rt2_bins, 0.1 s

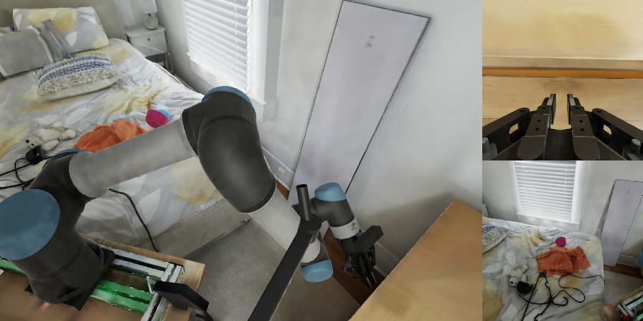R 236 -749 -4, -44 -55 -71, -79 61 0, 15. Camera -171 -470 752, 72 19 -67, 25 -97 0

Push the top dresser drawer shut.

0 136 139 138 128 128 128 85
